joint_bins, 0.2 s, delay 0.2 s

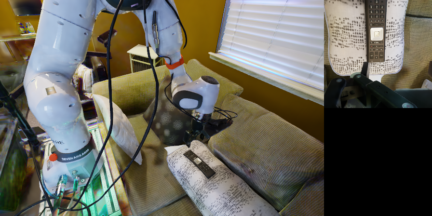R joints 12 30 -18 -133 26 158 -124, 489 -82 318, -3 1 -100, -99 -11 3, 88. Camera 100 -475 919, 37 72 -59, 89 -46 0

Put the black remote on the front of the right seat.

123 135 132 133 129 132 125 255
